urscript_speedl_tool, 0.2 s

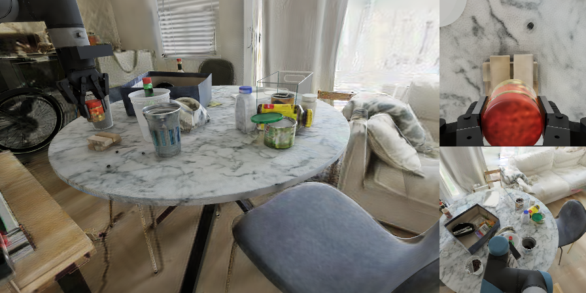R -355 161 571, 1 100 0, -40 0 -92, 42. Camera 273, -2 46 89, 100 5 0

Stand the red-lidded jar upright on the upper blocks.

speedl(in_tool([0.001, 0.001, 0.095, 0.00, 0.00, 0.00]), a=5)
rq_move(250)
